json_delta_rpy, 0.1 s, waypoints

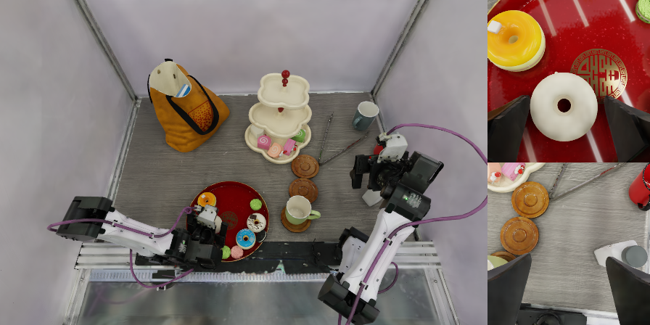R 187 -341 254, 81 7 -58, 9 -100 1, 84. L 104 142 31, 82 -30 -49, -35 -94 0, 85. Camera -185 -6 963, 50 4 -86, 1 -100 -4

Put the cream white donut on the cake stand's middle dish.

{"right": {"position": {"x": 0.5, "y": -0.1, "z": -0.9}, "rotation": {"roll": 0.3, "pitch": 0.4, "yaw": 0.2}}, "left": {"position": {"x": -1.8, "y": 2.4, "z": -6.4}, "rotation": {"roll": 0.7, "pitch": 1.3, "yaw": -0.6}, "grip": 0.81}}
